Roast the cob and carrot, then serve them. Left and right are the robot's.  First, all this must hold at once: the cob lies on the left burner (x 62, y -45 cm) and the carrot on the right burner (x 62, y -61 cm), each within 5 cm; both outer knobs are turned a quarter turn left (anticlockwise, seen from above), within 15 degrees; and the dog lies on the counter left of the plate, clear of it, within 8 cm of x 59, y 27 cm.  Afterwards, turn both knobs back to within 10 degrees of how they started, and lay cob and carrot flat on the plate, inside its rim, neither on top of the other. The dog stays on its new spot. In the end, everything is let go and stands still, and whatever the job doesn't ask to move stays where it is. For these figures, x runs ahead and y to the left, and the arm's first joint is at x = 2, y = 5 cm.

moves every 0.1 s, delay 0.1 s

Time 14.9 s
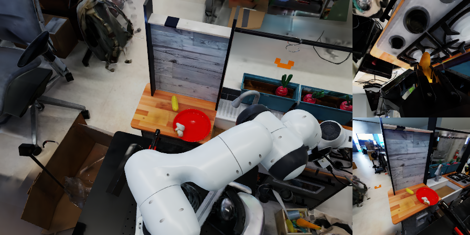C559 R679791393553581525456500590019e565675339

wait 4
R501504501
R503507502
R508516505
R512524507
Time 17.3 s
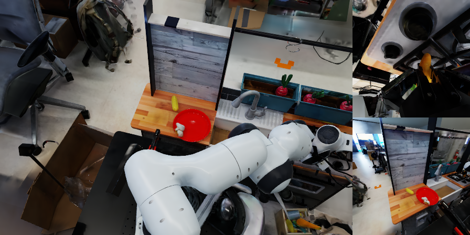C559 R683804395552582526456500590019e562697337

R502499501
hold
hold
hold
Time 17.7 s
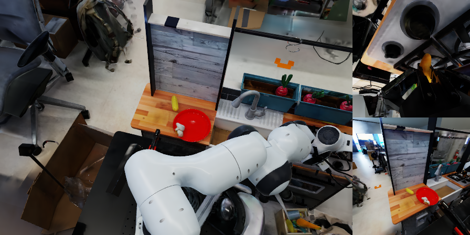C559 R684804395552581526456500590019e561699337

hold
R499499501
R499499501
R499499501
R499499501
R499498501500500500527
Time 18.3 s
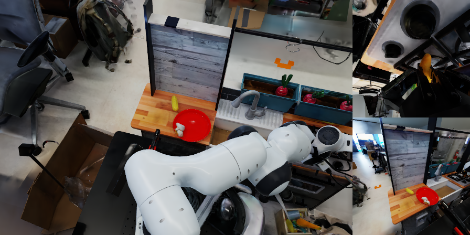C559 R684804395552581526456500590019e561699337

R498497501500500500527
R498497501500500500527
R499497501500500500518
R499494502500500500509
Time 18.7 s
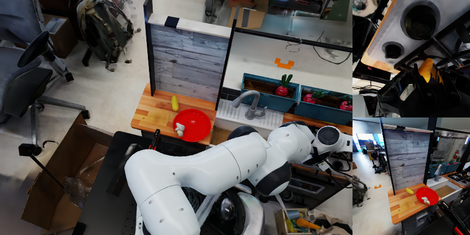C559 R684804395552581525456500590045e561699337

R499490503
R499483504
R499477504
R499468504
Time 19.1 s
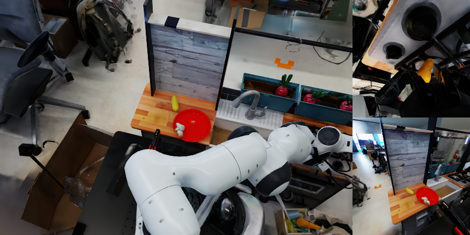C559 R684804395552582525456500590046e562698337

R499459504
R500454503501501499500
R498453502501503500500
R497461495501511501500
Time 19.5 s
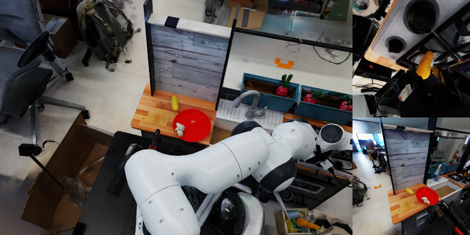C559 R684799394552582525456500590046e563692338

R496469488501518502500
R497480478502529502500
R497488472503536503500
R499492467504541503500
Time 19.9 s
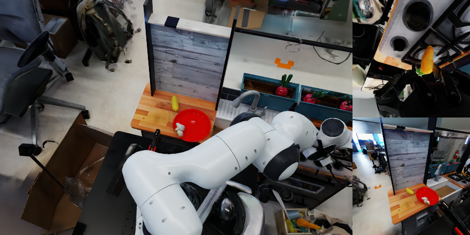C559 R684796389553583514478498597046e561685344

R502493466504543502500
R505494469505541501500
R506495472505538499500
R507494482505529498500
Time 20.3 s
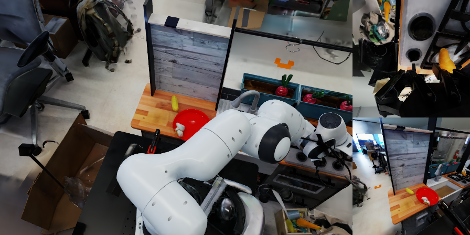C559 R682798378550586494519496598046e557686350

R509492490505521497500
R509489499504512497500
R509487504504507497500
R508486507503504497500
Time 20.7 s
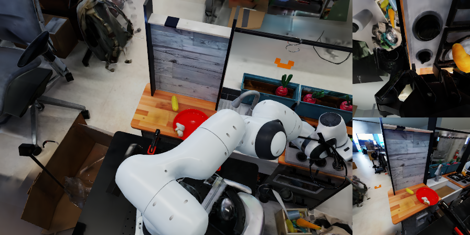C559 R682800374549586487534495594046e555689351

R507485509503503497500
R507485509503502497500
R507485509503502498500
R506487507502501498500
